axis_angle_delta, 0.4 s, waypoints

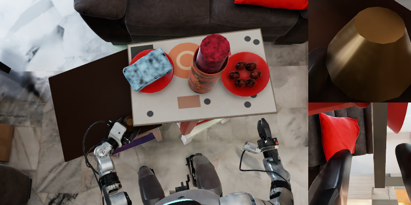R 219 -362 813, 100 -7 -1, 1 0 100, 38. L 343 115 768, 56 -70 -45, -78 -63 1, 65. Camera 145 0 1852, 23 1 -97, -24 -97 -6

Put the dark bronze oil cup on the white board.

right position: 0.0 0.0 0.0; gripper: 3.6
left position: -1.3 3.4 1.9; rotation: -0.92 -0.32 0.24 0.1; gripper: 4.5
